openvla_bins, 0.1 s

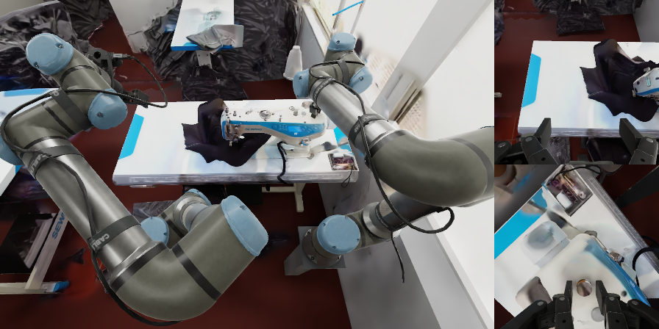R 295 -221 936, 2 52 86, -64 66 -39, 33. L -377 -194 725, 2 4 100, 100 -3 -2, 87. Camera 928, -2 -52 -85

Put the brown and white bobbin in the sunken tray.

128 128 128 128 128 128 0 128 128 128 128 128 128 255
